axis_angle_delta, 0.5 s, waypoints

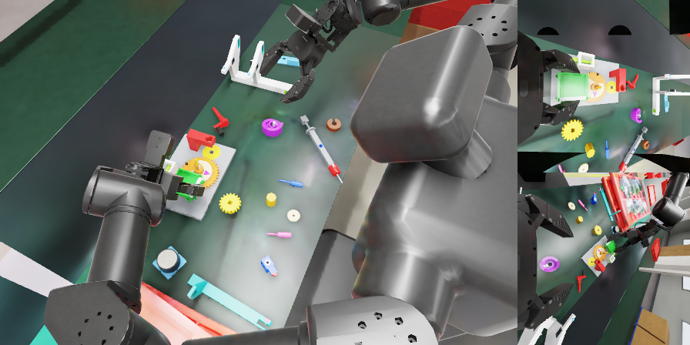R 397 -285 191, 40 58 -71, 82 -57 0, 108. L 491 -1 62, 7 -50 -86, -99 -15 0, 68. Camera 101 321 886, 25 -46 -85, -88 -47 0

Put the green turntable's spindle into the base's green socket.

right position: 0.0 0.1 -0.1; gripper: 10.8
left position: 0.0 0.0 -1.0; rotation: 0.12 0.25 -0.96 0.4; gripper: 2.7
